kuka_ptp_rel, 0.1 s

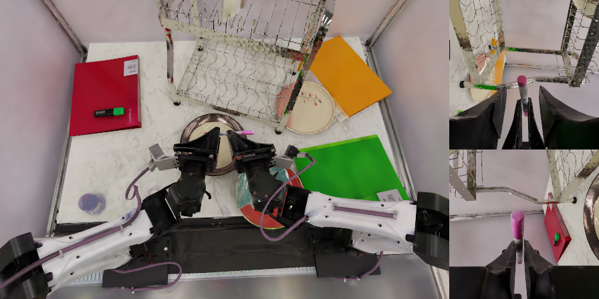R joints 68 84 39 34 61 99, 261 15 225, 98 14 -11, -10 -2 -99, 9. L joints -61 64 25 28 -52 -97, 263 66 223, 98 -14 -13, 12 -4 99, 38. Camera 7 53 815, 35 -2 -94, -4 -100 1

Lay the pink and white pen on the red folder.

R: GRIP(0.0)
L: PTP_REL {A1 -0.02, A2 0.16, A3 -0.20, A4 0.30, A5 0.07, A6 -0.18}
L: GRIP(22.9)
